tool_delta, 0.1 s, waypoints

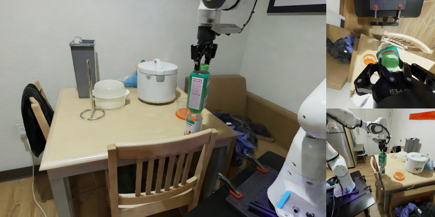R 173 187 836, -1 100 0, -76 0 -65, 58. Camera 531, 2 42 91, 100 -5 0

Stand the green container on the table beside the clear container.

R490508460500501500460
